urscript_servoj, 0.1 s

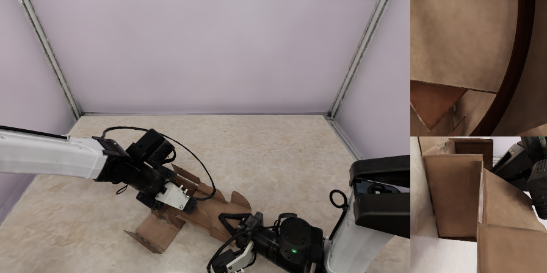R joints 68 117 21 85 16 -89, 197 -42 75, 61 77 -18, 9 16 98, 1. L joints -47 103 61 -21 2 78, 277 96 57, 28 -36 -89, -76 49 -43, 0. Camera -86 4 580, 76 0 -65, 0 -100 0
servoj([1.1806, 2.0372, 0.3624, 1.4906, 0.2740, -1.5546]) # right
rq_move(252) # right
servoj([-0.8163, 1.7908, 1.0611, -0.3696, 0.0357, 1.3537]) # left
rq_move(255) # left

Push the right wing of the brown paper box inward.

servoj([1.1788, 2.0308, 0.3665, 1.5081, 0.2623, -1.5677]) # right
rq_move(255) # right
servoj([-0.8087, 1.8309, 1.0227, -0.1062, -0.0753, 1.3569]) # left
